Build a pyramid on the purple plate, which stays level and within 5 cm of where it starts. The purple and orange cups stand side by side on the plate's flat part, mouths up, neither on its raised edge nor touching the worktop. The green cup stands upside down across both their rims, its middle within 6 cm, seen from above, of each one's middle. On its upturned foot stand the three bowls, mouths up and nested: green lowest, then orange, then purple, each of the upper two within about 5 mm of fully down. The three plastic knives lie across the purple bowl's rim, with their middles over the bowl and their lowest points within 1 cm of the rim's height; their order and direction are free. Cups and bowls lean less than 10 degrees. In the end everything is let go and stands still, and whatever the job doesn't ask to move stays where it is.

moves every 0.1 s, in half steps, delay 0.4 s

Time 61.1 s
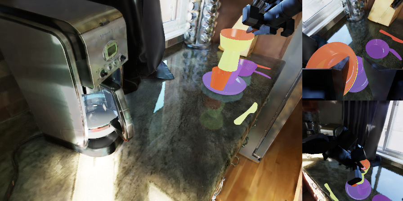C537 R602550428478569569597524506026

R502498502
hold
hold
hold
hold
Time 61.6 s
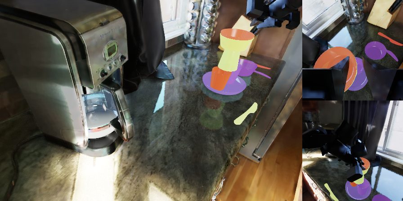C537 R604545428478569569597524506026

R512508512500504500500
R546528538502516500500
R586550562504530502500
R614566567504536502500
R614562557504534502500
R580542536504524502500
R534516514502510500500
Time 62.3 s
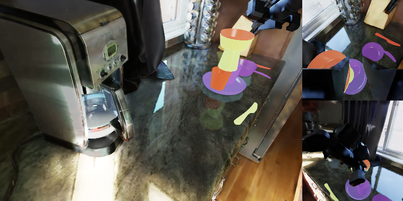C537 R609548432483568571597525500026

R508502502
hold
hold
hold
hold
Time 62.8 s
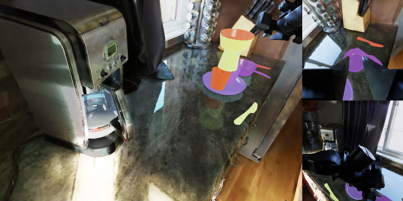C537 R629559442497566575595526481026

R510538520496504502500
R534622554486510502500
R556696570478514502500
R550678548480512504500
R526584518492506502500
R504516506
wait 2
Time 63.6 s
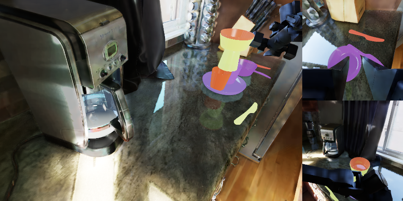C537 R636585451501574568593524472026

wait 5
R498514502
R490538504
R488550502
R494532500
R500506500
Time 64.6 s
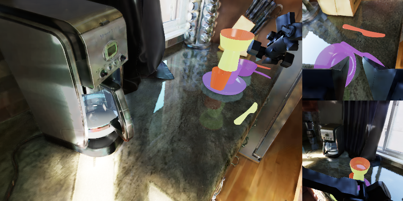C537 R637591452502574567593524471026

hold
hold
hold
hold
hold
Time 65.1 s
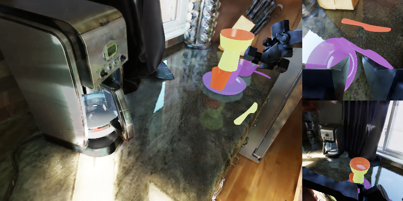C537 R636598453501575567593524471026

hold
R498498500500500500492
R500500500500500500492
R500500502500500500488
R500502500500500500489
R500502500500500500493
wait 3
R500488500
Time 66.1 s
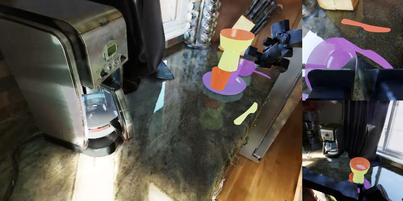C537 R636597453502574567593524471002

R498476498
R500468500
R500478500
R500492500
hold
hold
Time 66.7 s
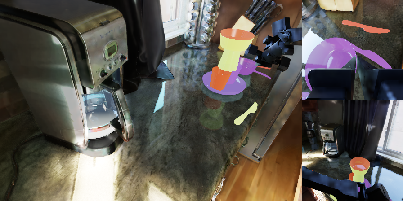C537 R636595453502575566593524471001

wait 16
R498490502
R488454504502500500500
R476406504506496502500
R466366496510494502500
R462342482512494502500
R458332464512494502500
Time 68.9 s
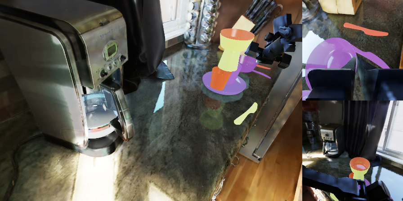C537 R635591453502575567593524471001

R462342448510494502500
R468364440508494502500
R476394444508496502500
R488438462
R496476484
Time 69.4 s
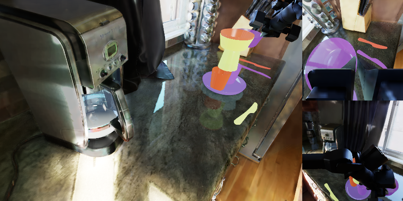C537 R627556449497569572594528478001

R500496498
hold
hold
hold
R470500482496494500500
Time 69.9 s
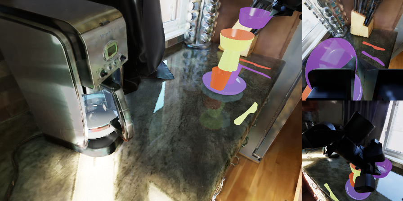C537 R622538440495566575594529481001

R410496441486484498500
R371496401478476496500
R397494407482480496500
R458498454492492498500
R492498490
R502500502
R500502500
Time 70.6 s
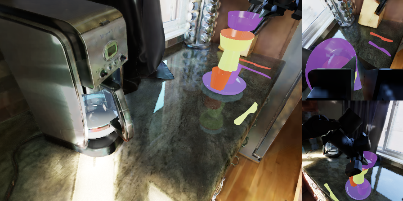C537 R605537427488573567596526489001

hold
hold
hold
hold
hold
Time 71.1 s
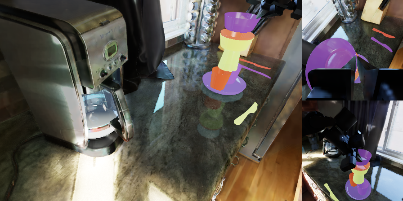C537 R602537424487574566596525490001

hold
R500506502
R498520502
R500538502
R500552500500498498500
R500552500
R502538498
R500516498
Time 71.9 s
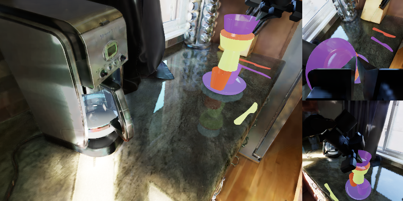C537 R602539424487574566596525490001

hold
hold
hold
hold
R500500500500500500525
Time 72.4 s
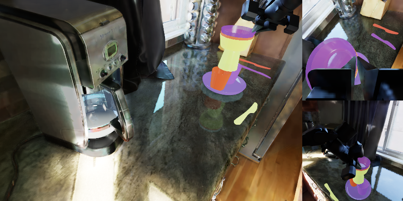C537 R602548424487575565597524491001

R500500500500500500525
R504490500500500500517
R506476500
R508470498
R508470498
R504480500
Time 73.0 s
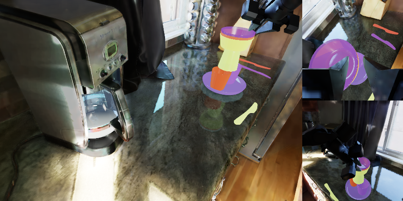C537 R602548424487574566597524491028

R500492500
hold
hold
hold
hold
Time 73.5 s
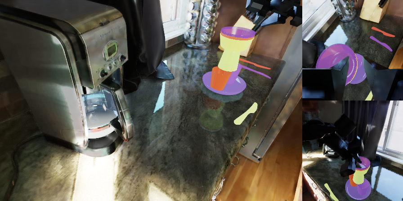C537 R604542423488574566596525491027

R510508518
R536526556502500498500
R573552596504500494500
R601566611508500492500
R607564599508500494500
R578546562506500496500
R534518524
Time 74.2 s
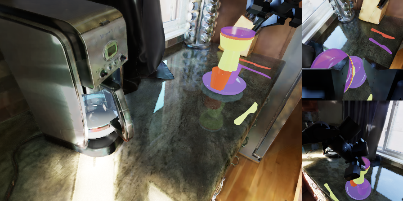C537 R609545430488574567597524491027

R504502504
hold
hold
hold
hold
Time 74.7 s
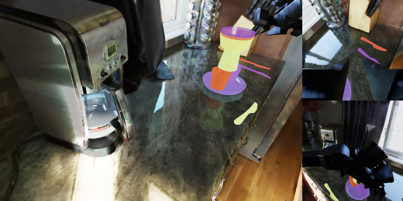C537 R626557447491571570598520492027

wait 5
R502510510500498498500
R510542530500490494500
R516582552500480488500
R522618566500472482500
R528638568500468480500
R532646558502468480500
R532636542504470482500
R526614526502476484500
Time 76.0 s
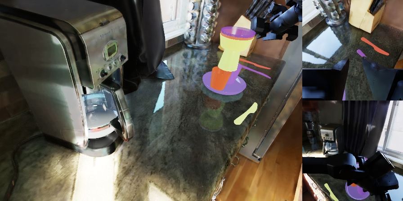C537 R628567454488571569599515501027

R514570514502484490500
R504528506502494496500
R500508502
hold
hold
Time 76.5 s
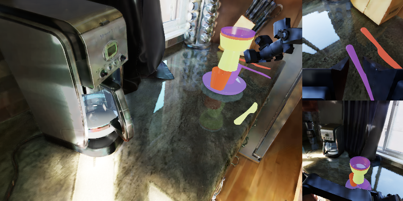C537 R635599465482573566597501525027

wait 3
R500504498498500500508
R500506500500500500508
R500510500500500500505
R500510500
R500512500
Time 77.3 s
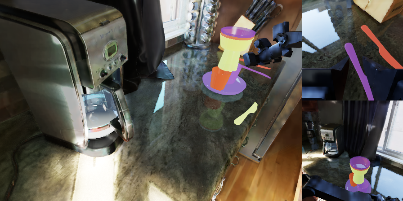C537 R636601465482572567596500527028

R500510500
R500510500
R498510500
R498510500
R498510500
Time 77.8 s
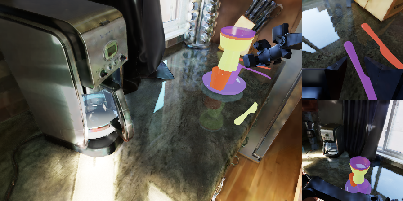C537 R636603465482572567596500527035

R498512500
R498510500
R498506500
hold
hold
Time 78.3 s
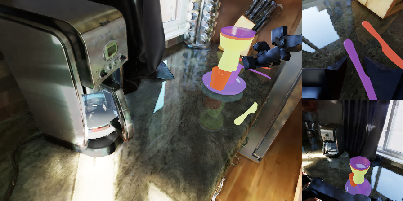C537 R636605465482572567596500527035

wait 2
R500500500500500500495
R498500500500500500495
R500500500500500500492
R500502500500500500492
R500500500500500500495
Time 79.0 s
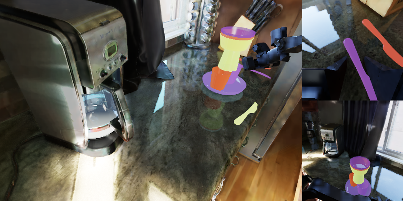C537 R636606465482572567596500527033

R500500500500500500492
R500500500500500500492
R500500500500500500494
R500500500500500500494
R500498500500500500495
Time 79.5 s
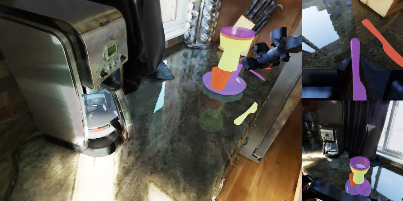C537 R636606465482572567596500527017

R500500500500500500495
R502500500500500500506
hold
R500488500
R500476500
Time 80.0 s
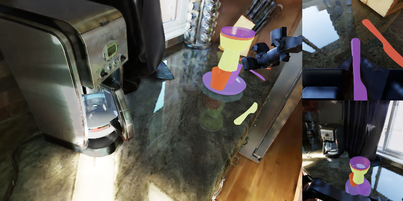C537 R636606465482572567596500527013

R500470500
R500480500
R500492500
hold
hold
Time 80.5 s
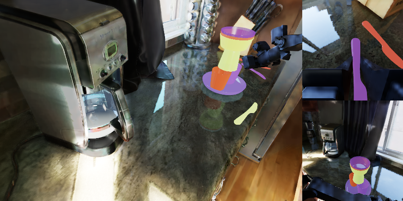C537 R636604465482573566596500527013

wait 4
R496486498
R490452498502502500500
R478402494504504498500
R468358482506506498500
R464334464508508498500
R464326446508508498500
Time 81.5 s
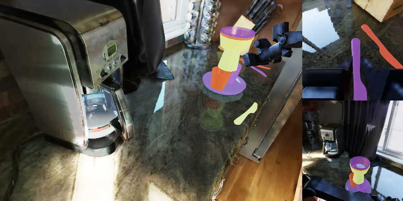C537 R635600465482573566596500527013

R466334432508508498500
R472358426508508500500
R480392434506506500500
R490436456504504500500
R498474480
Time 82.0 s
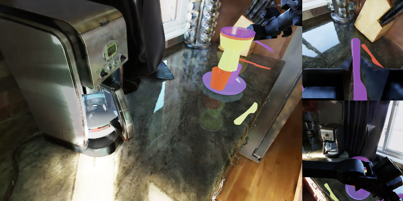C537 R627563458487569571598497522013

R498494496
hold
hold
hold
R476500494498496500500
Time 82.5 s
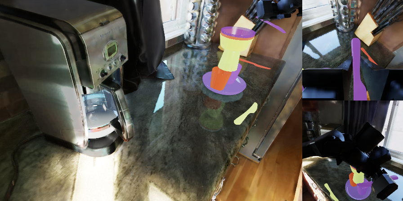C537 R623543447490565575598495518013

R412498477494486502500
R348494453490476502500
R318494429488470500500
R336494421490472498500
R392496439494482498500
R456498472496492500500
R494502496
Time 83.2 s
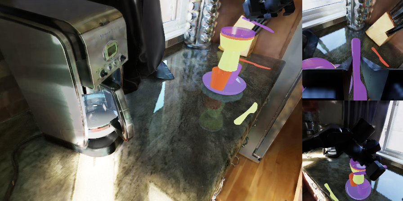C537 R603542440481569570596497529013

hold
hold
hold
hold
R500510500
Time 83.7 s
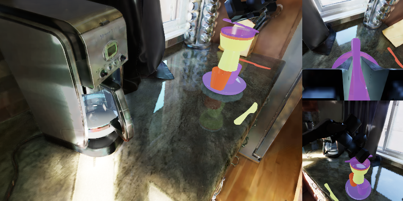C537 R585541430474572565592498539013

R498526502498498498500
R500526502
R500516500
hold
R500496498
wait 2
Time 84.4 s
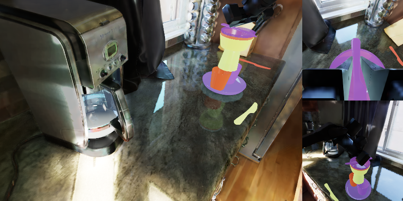C537 R584546431474573563592498540013

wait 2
R500498500500500500514
R502498500500500500507
R500486500
R500478500500500500495
R500470500500500502505
R502484500
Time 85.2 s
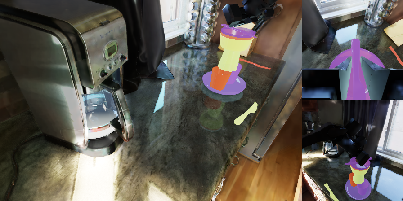C537 R584545430474573564592498540021

R500496500
hold
hold
hold
hold
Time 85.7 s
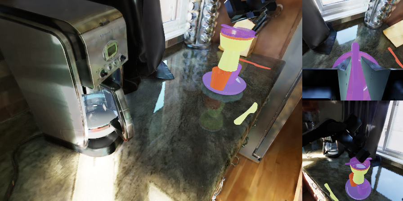C537 R584541430474572564592498540019

R510504524502502502500
R540512578508508506500
R585526636514516510500
R621534661518520510500
R633534643518518508500
R601524593514514504500
R542510538506504502500
R504500506
